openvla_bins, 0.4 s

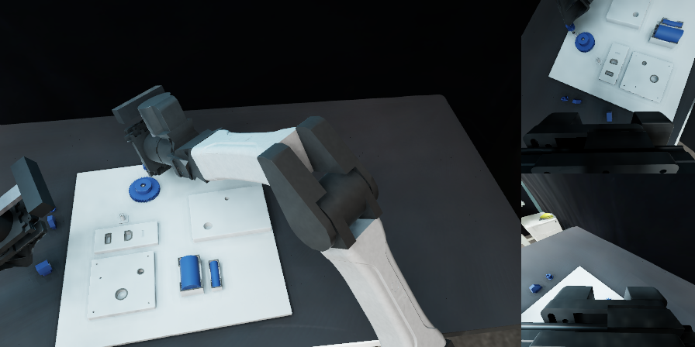R -226 -25 870, -63 -13 77, 69 -54 47, 12. L -395 135 713, 29 35 89, 54 71 -46, 30. Camera 707, 0 -65 -76

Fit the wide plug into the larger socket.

128 133 131 127 129 127 0 128 128 128 128 128 128 105
